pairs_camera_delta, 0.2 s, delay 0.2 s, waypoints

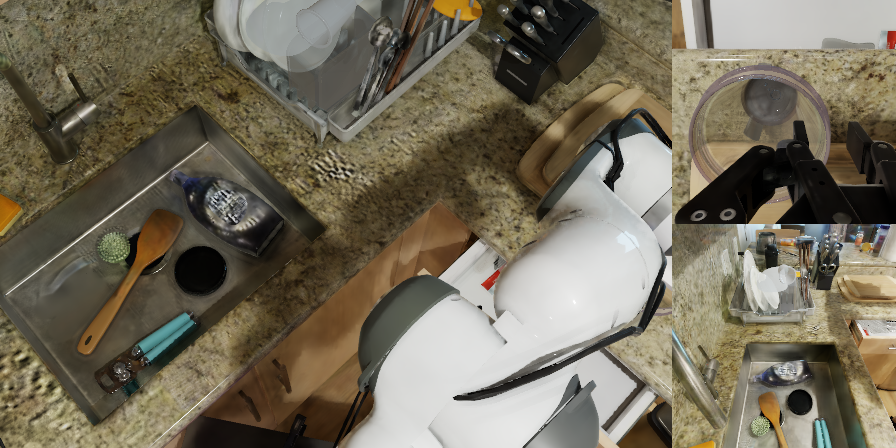R 456 56 1095, -3 46 89, -68 -66 32, 36. Camera 1319, 0 -44 -90

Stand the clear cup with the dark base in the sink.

position x=+2 y=-1 z=+4 rotation rx=+0.8 ry=+1.1 rz=-0.7 grip=-36
